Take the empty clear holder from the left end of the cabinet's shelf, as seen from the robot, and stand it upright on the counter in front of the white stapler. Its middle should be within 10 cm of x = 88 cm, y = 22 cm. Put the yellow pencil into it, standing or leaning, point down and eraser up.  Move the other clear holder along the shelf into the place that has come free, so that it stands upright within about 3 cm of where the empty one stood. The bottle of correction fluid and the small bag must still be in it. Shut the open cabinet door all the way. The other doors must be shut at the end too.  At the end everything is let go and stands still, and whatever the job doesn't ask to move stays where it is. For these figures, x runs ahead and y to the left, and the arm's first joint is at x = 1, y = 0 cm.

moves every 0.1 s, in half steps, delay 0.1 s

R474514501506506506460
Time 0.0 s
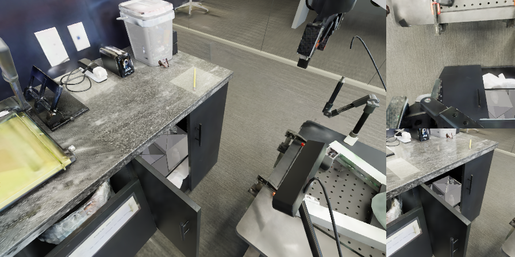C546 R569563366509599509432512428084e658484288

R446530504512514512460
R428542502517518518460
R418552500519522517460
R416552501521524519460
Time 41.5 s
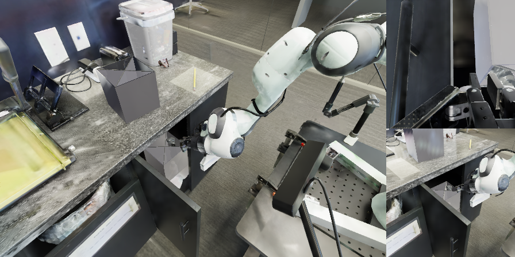C546 R486687411444558559428501431013e586555364

R484530504
R488530500
R492530496
R492530498
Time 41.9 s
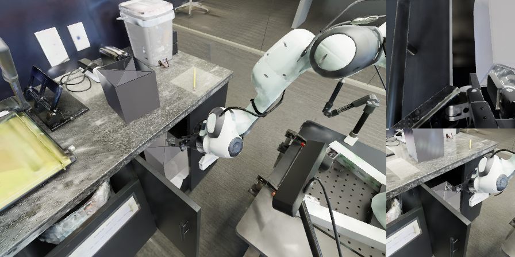C546 R484687412444558559428501431013e586557364

R492530498
R492530498
R492530498
R500500500500500500500
hold
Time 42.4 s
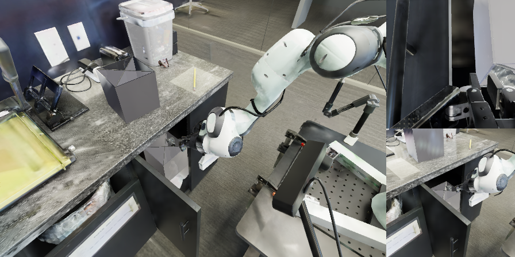C546 R484687411444558559428500431013e586557364

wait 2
R498498498
R496496494
R494496492498500500500
R492496490
R492502492
R494508496
R494514500
R494520502
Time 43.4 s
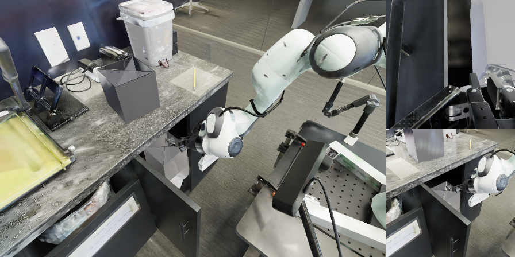C546 R484687410444558559428500431013e586557364

R492522504
R490522508
R488516508
R486510508
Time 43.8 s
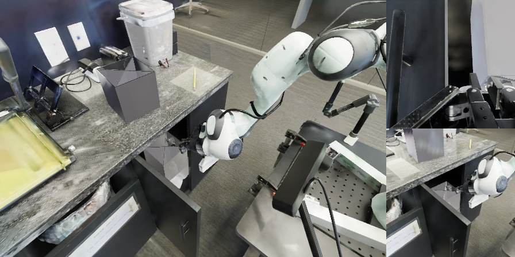C546 R484689410444559558428500431013e585559364

R486506506
R486502506
R488502504
R488502504
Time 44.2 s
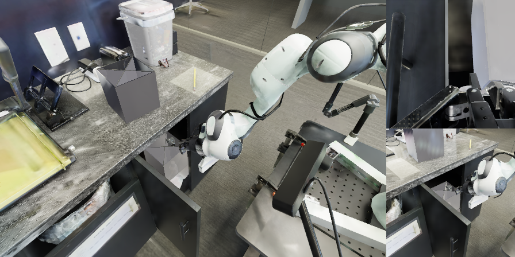C546 R484690410444559559427500431013e585560364

R490504504
R494504504
R498504504
R502502502
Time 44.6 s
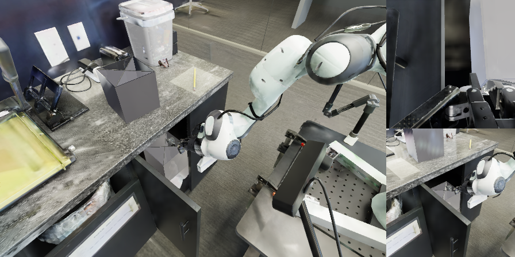C546 R483690411444558558428500431013e585561364

hold
hold
hold
hold
R502498500500500500487
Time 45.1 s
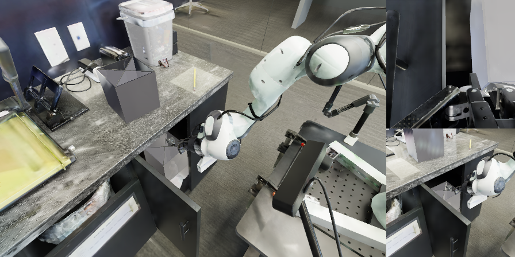C546 R483691411444559558428500431013e585561364

R502498500500500500487
R502498500500500500487
hold
hold
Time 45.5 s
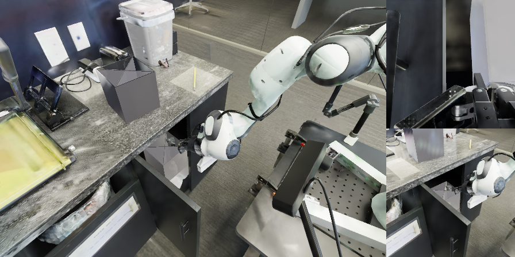C546 R483691411444559558428500431003e585561364

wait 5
R490490492496500502497
R478482485492500506497
R457482477492500506497
R435482474494500506497
R419484472496500506497
R409488475
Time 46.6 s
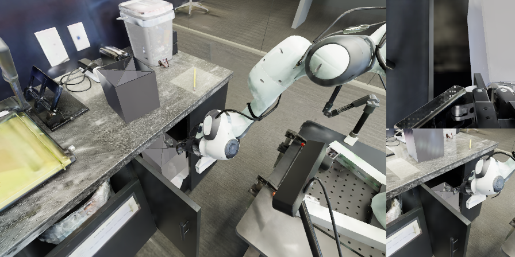C546 R479690408443560556429497430004e584562362

R409494479
R420500486
R434502496
R444504504e479550469
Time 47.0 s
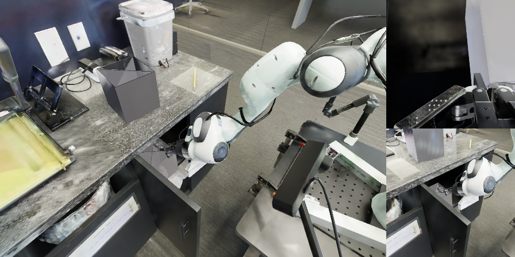C546 R468688402442560555429497429004e579565358

R452502507e481546471
R456500509
R460498507502500502497
R466498507
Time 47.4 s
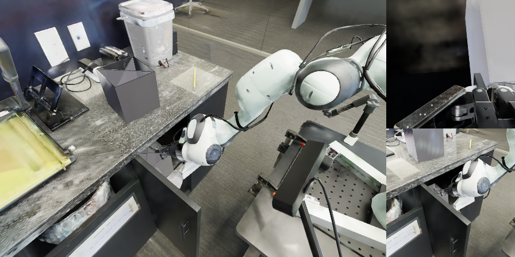C546 R463689401442560555429496429004e577569354

R472504509504502500497
R474506511506502498497
R474510511506502498497
R480512511506502498497
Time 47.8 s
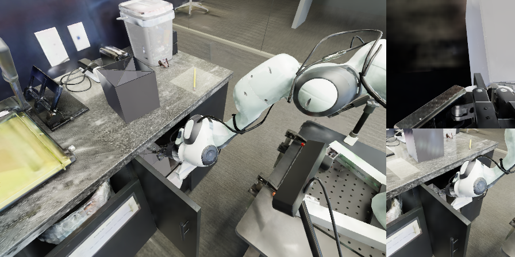C546 R460689400442560556430498429003e576572352

R486512510
R492512510
R496510512
R496508512
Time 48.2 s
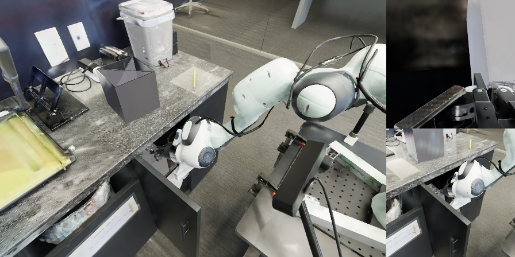C546 R458690400442559556430499429003e575574351

R496508512
R496508510
R498506508
R498506504
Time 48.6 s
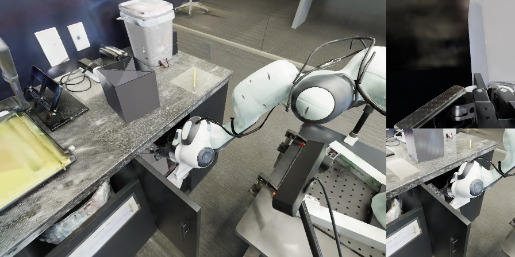C546 R458690401443559557429500429004e575576350

hold
hold
R500498496
R500498494
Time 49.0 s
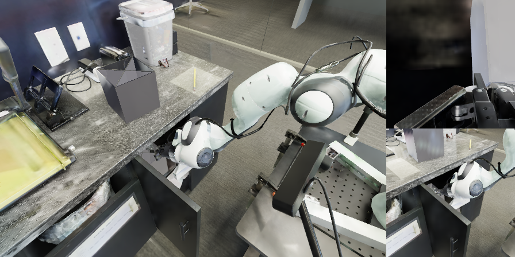C546 R458691402443559558429501430004e575577350

R500498494
R500498496
R502498496
hold
hold
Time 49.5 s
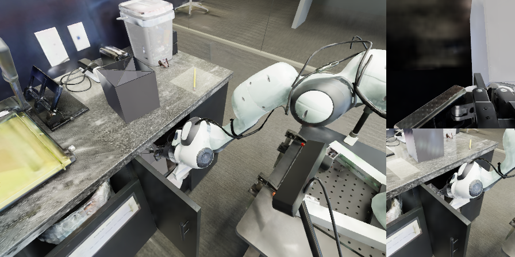C546 R457691401443559558429500430003e575577350

hold
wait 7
R502498502500500500514
R502498502500500500509
R500498502500500500509
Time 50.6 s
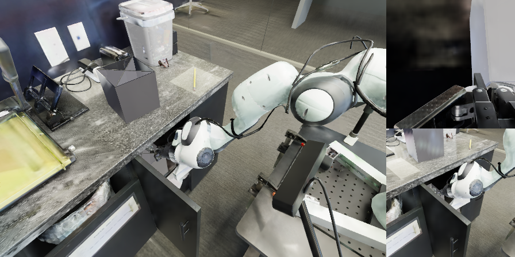C546 R458691401443559557429500430014e575577350

hold
hold
R500504500
R500504500
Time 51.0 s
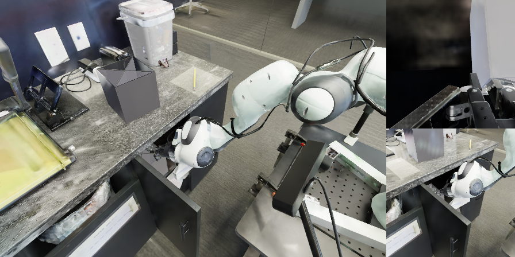C546 R458690401443559557429500429012e575575351

R500504500
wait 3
R506486496
R512470488
R527454475
R539440465
R555436450
R564438444
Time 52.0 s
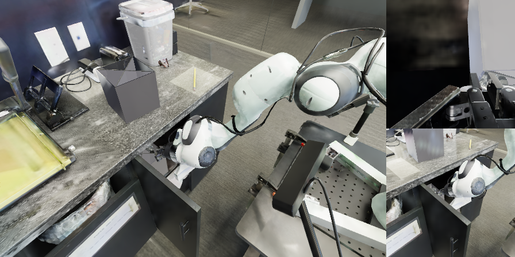C546 R460687398444560557429500430012e575568352

R566446444
R553458460
R545462469
R537466477
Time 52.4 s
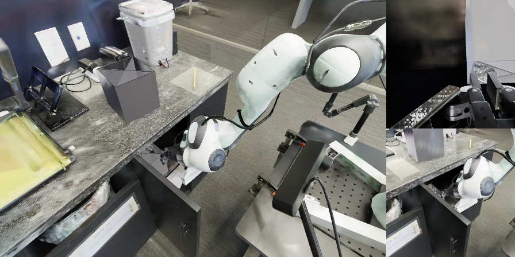C546 R468681390444561556429500430012e576554352

R531468479
R525470481504500506500
R520470483504500506500
R516472486502500506500
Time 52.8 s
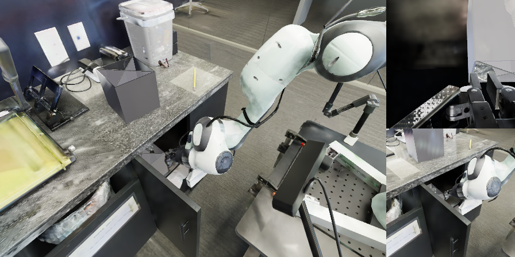C546 R472680387445561557429501430012e576549352

R512474486
R510472488502500506500
R510472490502500506500
R506474492502500506500
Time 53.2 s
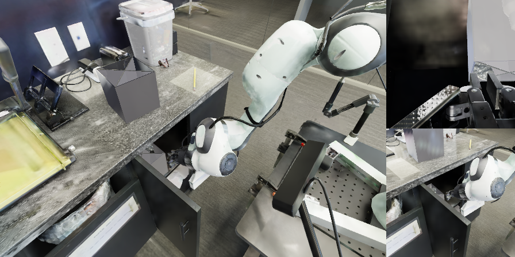C546 R475679384445561557429501430012e577545352

R502478496502498506500
R498480500504498506500
R496482502504500506500
R494482504502500506500
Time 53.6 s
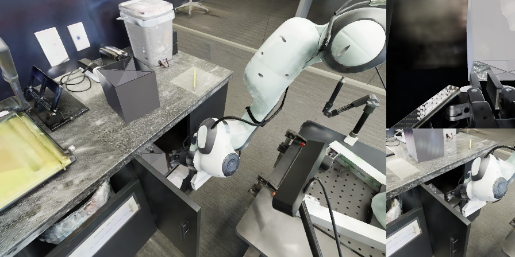C546 R476678383445561557429501430012e577544352

R494482502502500506500
R494484502
R496488502
R500494500
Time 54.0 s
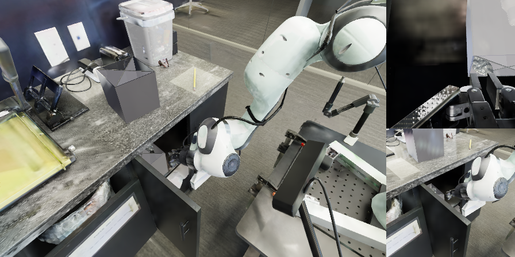C546 R475676384444559557429500430012e577543352

hold
hold
hold
hold
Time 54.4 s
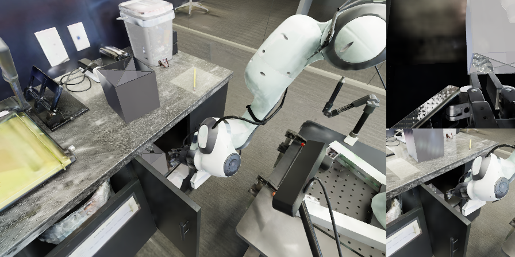C546 R476675384443559557429500430012e578542351

hold
R525472477494502494500
R553440452488504488500
R572410428481506483500
R583386415479506479500
R573372408477506473488
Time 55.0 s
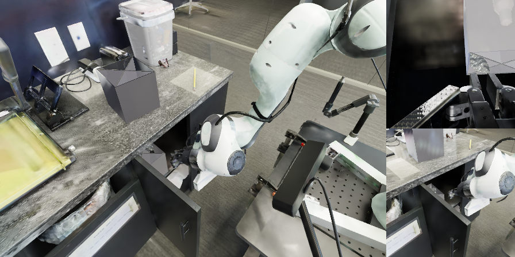C546 R480670377446564555427498431012e580534350

R561368404473506469488
R541368401469506467488
R525368399467504469500
R511374398467504471500
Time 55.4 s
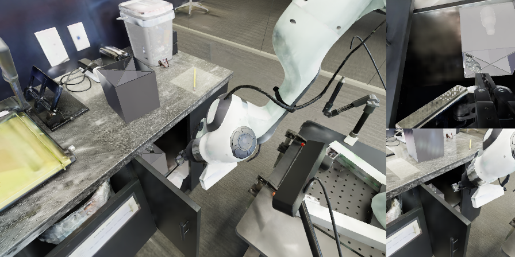C546 R488651363460579547424499435000e587515343

R501380394465504471500
R485408398469504475500
R469432407473502481500
R462458419478502485500
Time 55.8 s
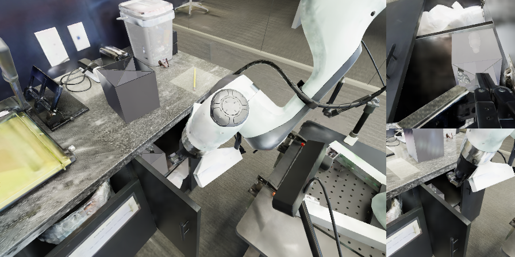C546 R489634346475591534421501438000e594503336

R446478422478502487500
R430488426478502489500
R416494423476504489500
R420502438478502493500
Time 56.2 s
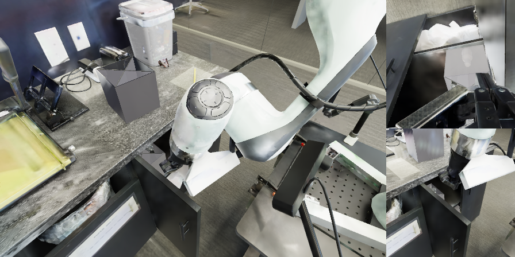C546 R486630336482594529420503440000e594503335

R416512433476502491500
R416520429474502489500
R416520427474504489500
R426544440478504491500e432576498
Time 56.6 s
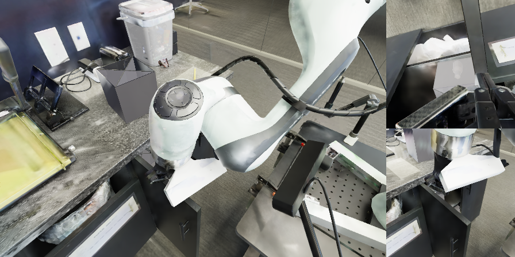C546 R480631327487597522419503441000e588508336

R439570458480506495500e436576498
R453584475484506496500
R464596489486506496500
R466598495486508500500
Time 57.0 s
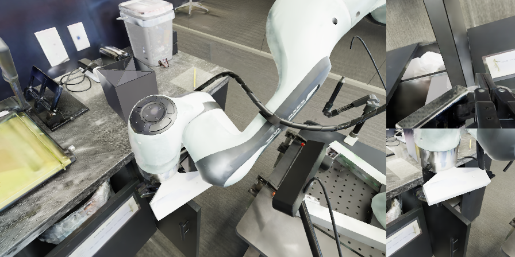C546 R476639322492598517418504443000e581516336

R466586497486508502500
R470558505490508504500
R476530513492506506500
R480510517494506506500
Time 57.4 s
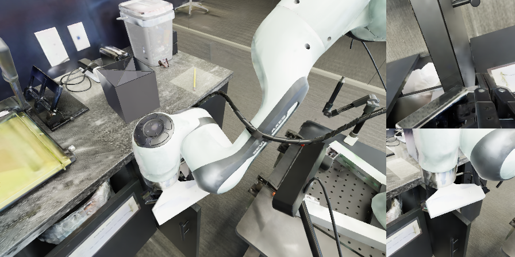C546 R477651322495599514416504445000e578523338

R489500522496506506500
R497500528496506506500
R505500532496504506500
R515500540498506508500
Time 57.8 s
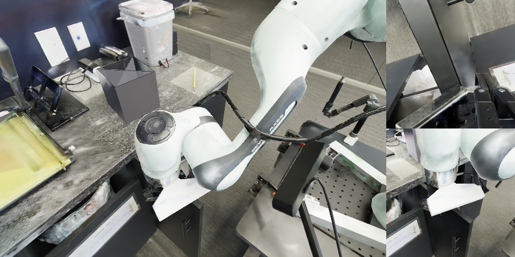C546 R477652325495599513416503446000e578523339

R526500549502508508500
R532502567510512512500
R539506583516514514500
R532506569514512512500
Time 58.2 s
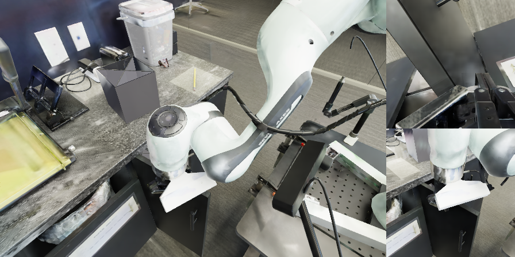C546 R481652331493598516414502449000e581520340

R532508575514512512500e511470480
R530510579516512514500e507474476
R522510571516510514500
R518514577522506513500
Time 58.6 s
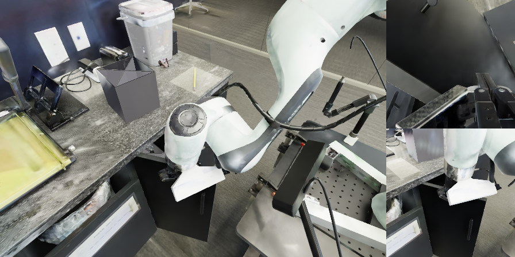C546 R486652342488596525411501455000e583516339

R514516582524502515500
R506518578522498515500
R499520584522494515500
R485514591523488517500
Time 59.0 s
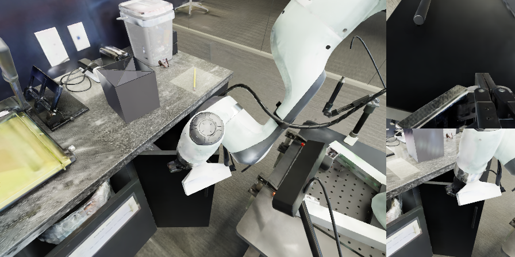C546 R491655354483591537411502455000e583514337

R475510585521486517500
R463512587521484517500
R451518588523482517500
R444518572518484515500
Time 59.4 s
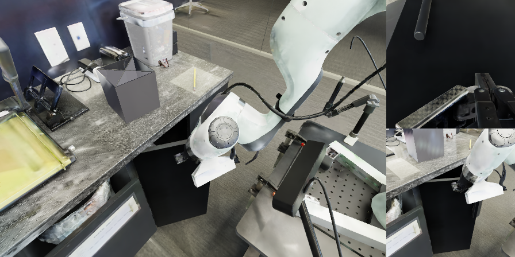C546 R492656367474585547414501449000e582515337

R436522572518484515500
R432522568516482516500
R436520552512484514500
R435518548510486512500
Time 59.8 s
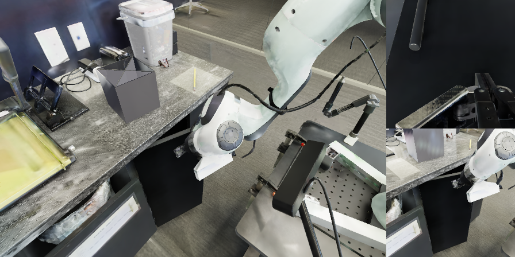C546 R488658378465577553418501443000e580519338

R437516542508488510500
R441514534506488510500
R445512532504490508500
R449510528502490506500
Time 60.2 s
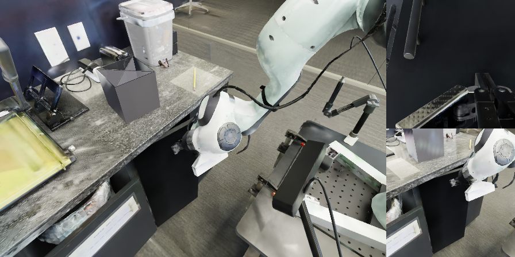C546 R484659383459573555421501439000e578523340

R453508523500492504500
R459508517498494504500
R458508515498494504500
R460508515500492502500
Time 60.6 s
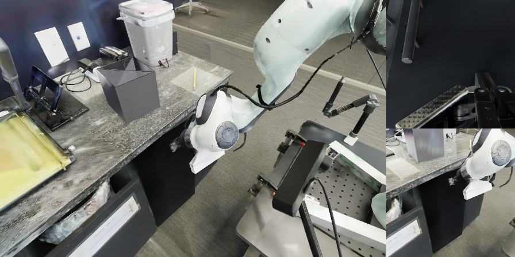C546 R481660386457571555421501438000e578526341

R459508517500492502500
R461508517500492502500
R462508513500492502500
R468508509498492502500
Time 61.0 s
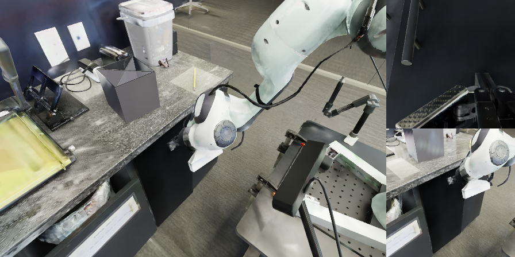C546 R479660388456571555422501437000e577527342

R470508505498492500500
R474508503498494500500
R474508501
R476506503
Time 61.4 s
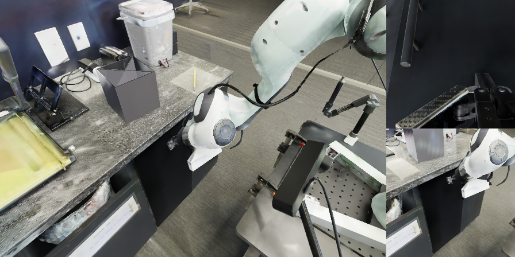C546 R478660389455571554423500436000e577528342

R480504503
R486500502
R492498502
R492494504
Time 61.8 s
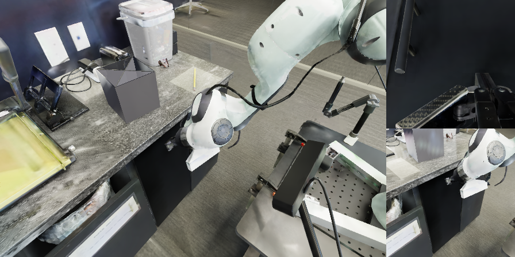C546 R476662389454572553424500435000e576530343

R494492504
R494490504
R494490504
R494490504
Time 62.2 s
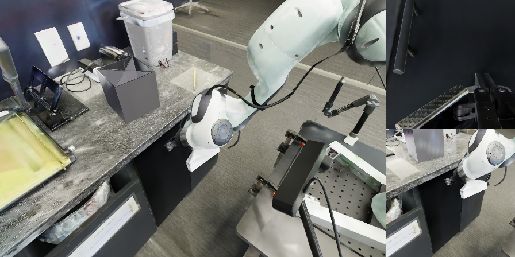C546 R476662388454572553425500434000e576530342

R522488493
R549484480
R565482474
R591478463
R609472455
R609470455
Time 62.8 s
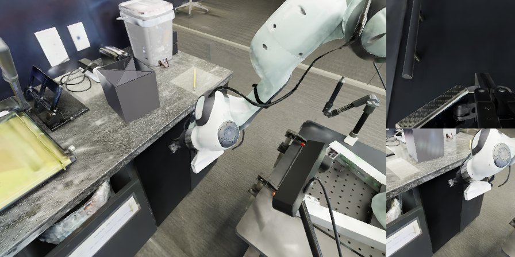C546 R482662386453571552426501433000e578527341

R611446465498510500500
R611424477496512500500e574394492
R604388501494518498536e590384489
R603362523490524496536
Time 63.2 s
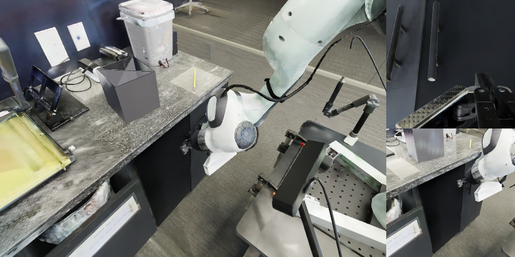C546 R492658383455572553424500435001e582519340

R585388517492520494535
R581386518490518492522
R585386519490522490510
R581388532488524488500
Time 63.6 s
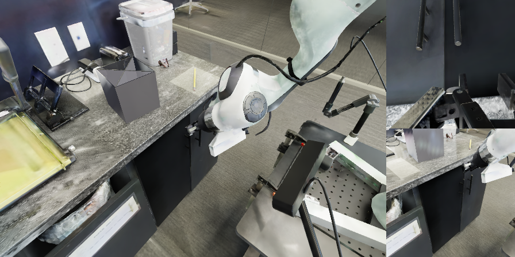C546 R499640390461575554418499442036e592506339

R577384542488524488500
R566404552488530492500
R556428556488536494500
R545458543490534494500
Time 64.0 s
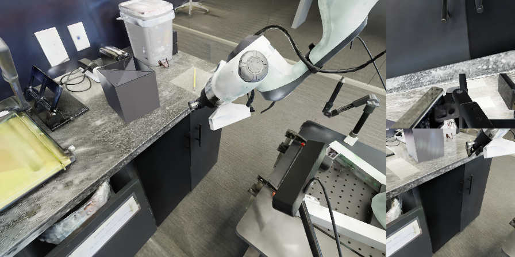C546 R503623399470578554412499453037e600499336

R533480547490536494500
R518492555492538494500
R508496558492536494500
R498502568492538494500
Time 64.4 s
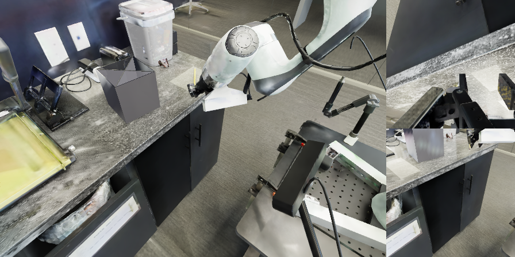C546 R505617409480580556405498470037e602498336

R492508574490540494500
R492512570490538494500
R488516574488538494500
R488518574488538494500
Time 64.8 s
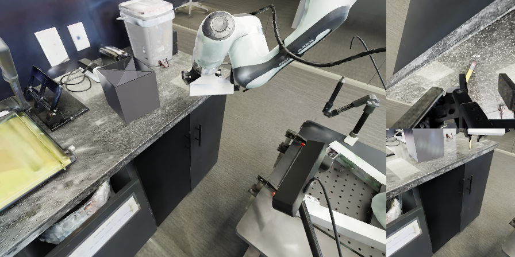C546 R503615421491582557401498488037e598502340

R490520570488538494500
R496532558490526496500
R499542542492516496500
R507548528492508496500
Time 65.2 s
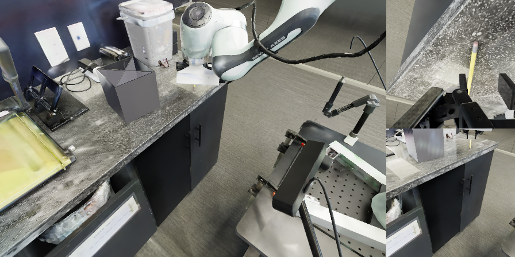C546 R500615433500583556400498503037e593509345

R513546518492506496500
R514538512492504496500
R514530508494504496500
R514526506494504496500
